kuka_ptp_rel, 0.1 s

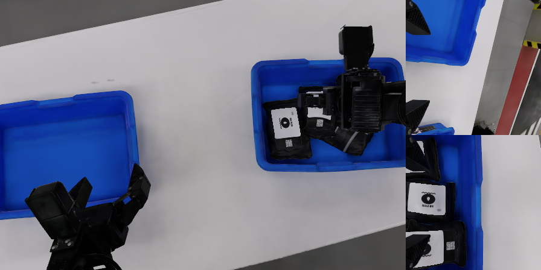R joints -27 -20 6 -83 -78 71 -59, 518 -265 82, 35 -7 -93, -20 -98 0, 90. L joints 11 16 9 -138 67 67 34, 429 175 213, 75 -23 -62, -3 -95 31, 92. Camera 219 66 1060, 27 -6 -96, -22 -98 0

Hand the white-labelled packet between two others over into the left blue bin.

R: PTP_REL {A1 -0.59, A2 0.55, A3 0.71, A4 1.99, A5 1.49, A6 -1.76, A7 1.32}
R: GRIP(84.2)
L: PTP_REL {A1 -0.12, A2 -0.17, A3 0.19, A4 0.33, A5 0.68, A6 0.12, A7 0.13}
L: GRIP(91.5)
